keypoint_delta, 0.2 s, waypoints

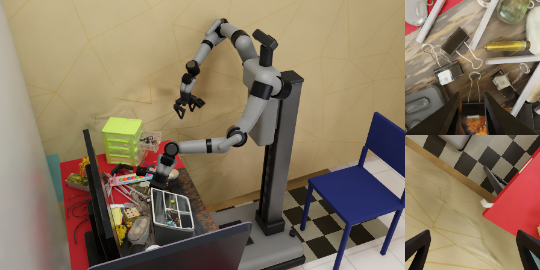R -85 1099 1808, 1 100 -1, -58 0 -82, 89. L -220 1254 1365, -33 94 5, 18 1 98, 25. Camera 1289, 0 56 83, 100 0 0

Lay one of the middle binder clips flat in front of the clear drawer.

R500500500503500504498500496 L499507499504501506501501498
